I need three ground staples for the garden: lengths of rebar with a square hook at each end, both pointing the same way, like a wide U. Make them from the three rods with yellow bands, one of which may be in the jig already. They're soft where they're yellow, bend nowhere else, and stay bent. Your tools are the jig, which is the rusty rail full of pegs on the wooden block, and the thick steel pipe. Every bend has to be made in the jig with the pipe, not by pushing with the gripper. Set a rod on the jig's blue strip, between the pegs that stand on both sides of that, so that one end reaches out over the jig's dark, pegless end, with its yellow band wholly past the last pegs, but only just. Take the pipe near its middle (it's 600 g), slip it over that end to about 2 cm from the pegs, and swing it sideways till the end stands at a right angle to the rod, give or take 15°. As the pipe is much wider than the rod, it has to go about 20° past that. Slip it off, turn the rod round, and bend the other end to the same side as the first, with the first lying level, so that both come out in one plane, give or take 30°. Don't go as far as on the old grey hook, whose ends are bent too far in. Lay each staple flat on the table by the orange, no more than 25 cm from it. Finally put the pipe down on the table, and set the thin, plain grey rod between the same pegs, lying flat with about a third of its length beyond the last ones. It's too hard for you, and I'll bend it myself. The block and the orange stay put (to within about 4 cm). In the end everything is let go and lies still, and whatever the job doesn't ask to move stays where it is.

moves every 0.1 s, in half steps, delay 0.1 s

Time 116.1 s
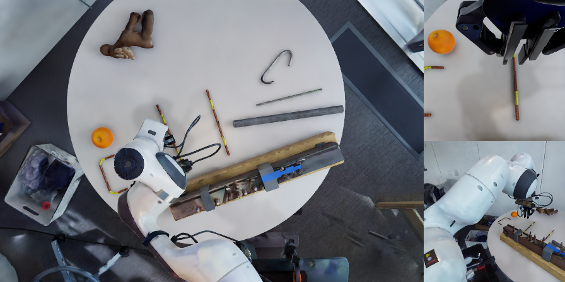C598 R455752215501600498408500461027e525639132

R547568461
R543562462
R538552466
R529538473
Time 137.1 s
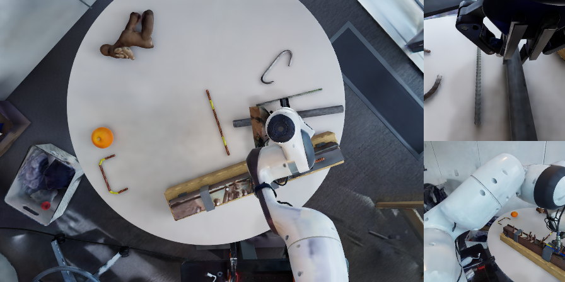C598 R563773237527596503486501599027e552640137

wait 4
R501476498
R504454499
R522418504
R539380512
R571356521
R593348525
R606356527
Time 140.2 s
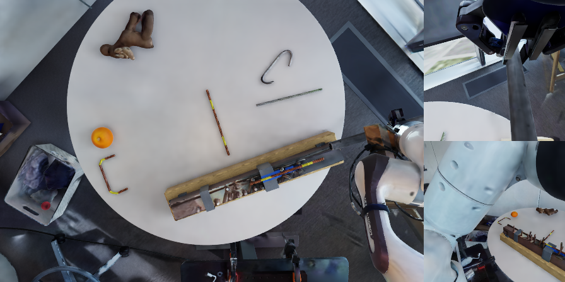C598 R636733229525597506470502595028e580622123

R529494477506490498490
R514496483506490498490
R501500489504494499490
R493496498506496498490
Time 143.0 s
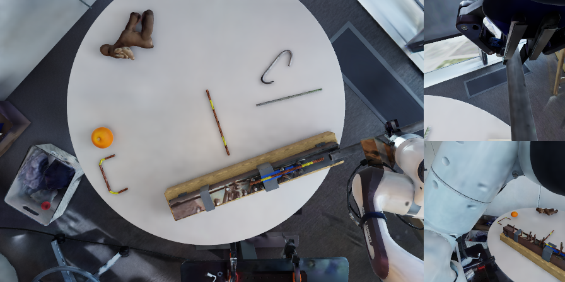C598 R634740223525596509465500594028e580619121

hold
R492510500
R485518498
R473516493
R464512490
R454506486
R449498482
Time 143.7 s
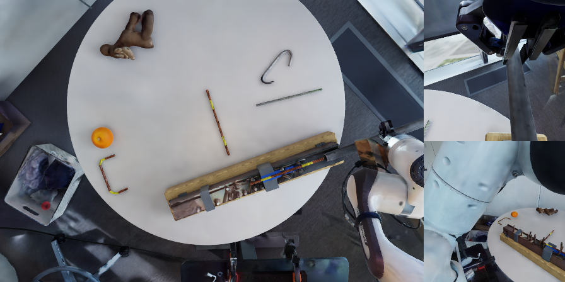C598 R629743222525596509465500593028e578618121

R447492476
R446490472
R450490477499498498490
R452490485499494498490
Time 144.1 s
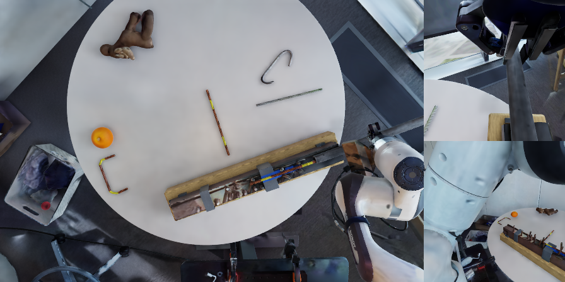C598 R621743220525596509464500593028e576616121

R462490507501484498490
R470492525502476499490
R476492540502470499490
R476494547500466500490
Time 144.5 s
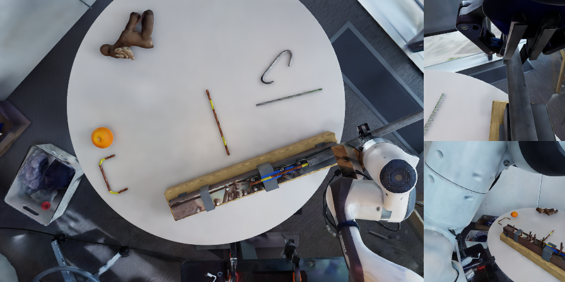C598 R615742222525596512456500590028e574615120

R477496555500464500490
R477498563501462502490
R478504567501460502490
R480508568501460502490
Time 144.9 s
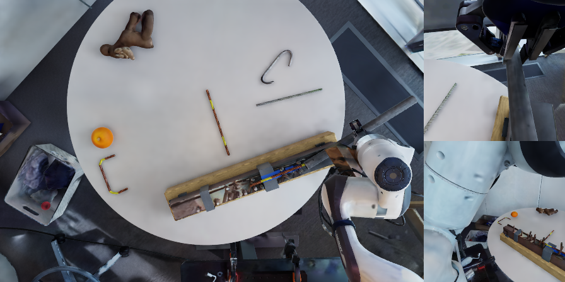C598 R609740229522596516440501580028e574616121

R480510566501460502490
R477512565501460502490
R474512562498458501490
R472512562498458501490
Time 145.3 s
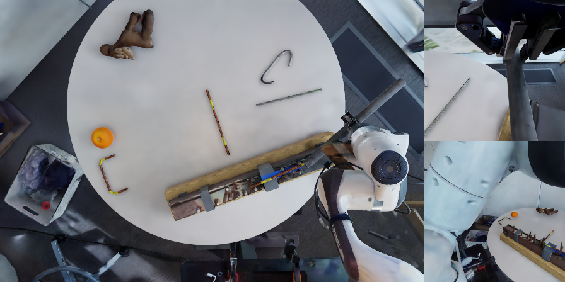C598 R604740235519596520429500570028e574618123

R469510559498456501490
R469510557498458501490
R468508553498458501490
R467508551498458501490
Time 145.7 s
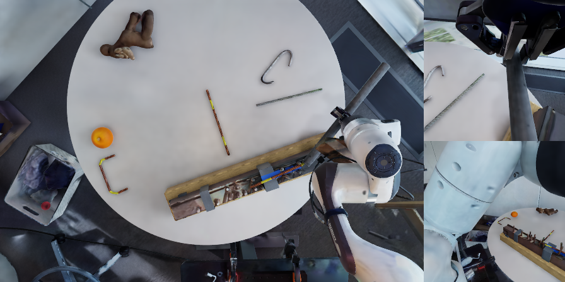C598 R598741241515596523417500556028e575621124

R465508550498458501490
R464508548498458501490
R463508544498458501490
R462508542498460501490
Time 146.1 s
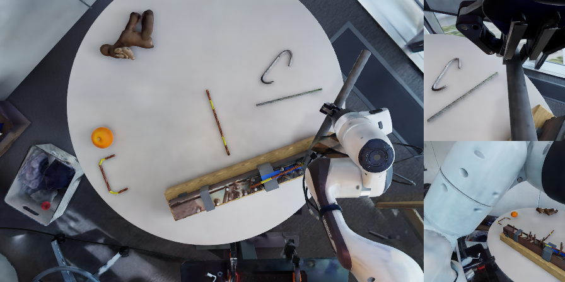C598 R589741246510596526407500538027e576623126

R463508538498460501490
R461508537498460501490
R460506535498458501490
R460506533498458501490
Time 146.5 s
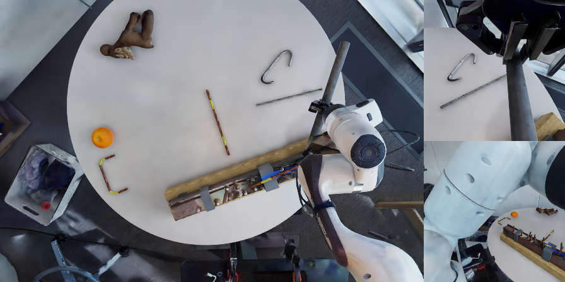C598 R581741249506596527403500523028e576625127

R458506529498460501490
R460506526498460501490
R457504525500460500490
R454504522500458500490
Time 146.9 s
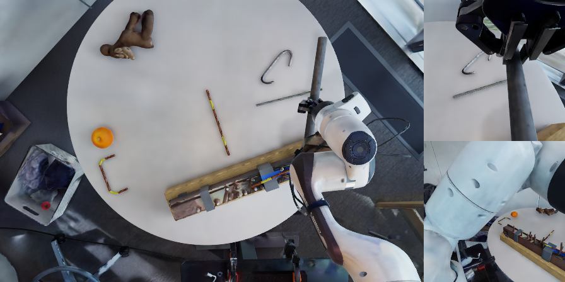C598 R573741251502596527400500505028e576626128

R454504520501458502490
R453504516499458502490
R453504512499458502490
R453504510499458502490
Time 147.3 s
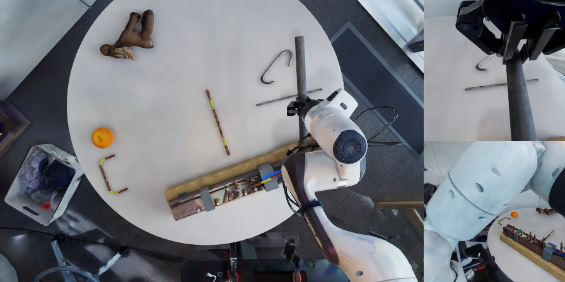C598 R563741251496596527401501485028e576627128

R447502505501456502490
R440502501501452502490
R438500495501452502490
R444498494501454502490
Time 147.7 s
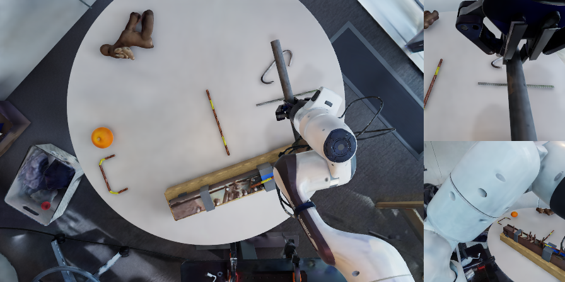C598 R554742249492597525406501467028e576628129

R453498495501460504490
R471496500503470503490
R477496500503474503490
R480494502503476503490
